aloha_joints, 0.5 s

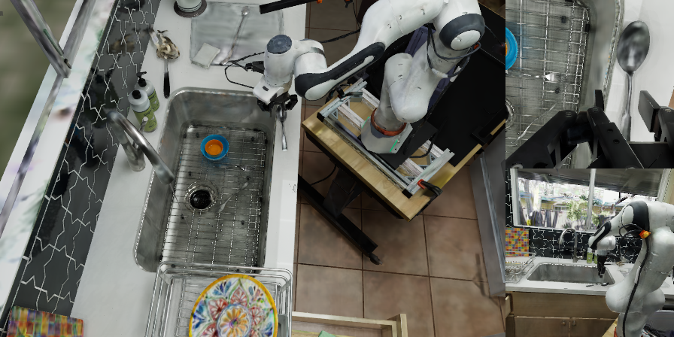R joints -40 -18 3 -143 0 123 -88, 337 -258 319, -5 0 -100, -77 64 4, 39. Camera 951 300 1492, -31 -34 -89, -75 66 0
[-0.697, -0.314, 0.053, -2.490, 0.006, 2.153, -1.537, 0.44]

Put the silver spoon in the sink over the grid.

[-0.670, -0.386, 0.042, -2.579, 0.044, 2.207, -1.571, 0.45]
